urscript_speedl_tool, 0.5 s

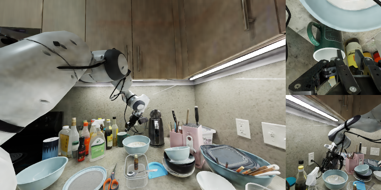R -144 243 808, -51 83 22, -45 -3 -89, 29. Camera 403, 0 -8 100, 100 3 0

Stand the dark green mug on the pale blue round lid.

speedl(in_tool([-0.044, -0.007, 0.082, -0.15, -0.01, -0.28]), a=5)
rq_move(153)
